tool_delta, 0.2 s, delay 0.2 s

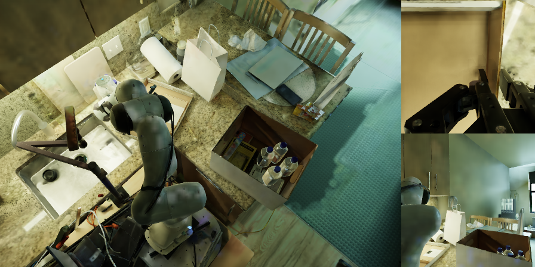R -443 1319 786, 0 100 0, -92 1 39, 22. Camera 1489, 1 89 46, 100 -1 0

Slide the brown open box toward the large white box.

R498503505500500500478
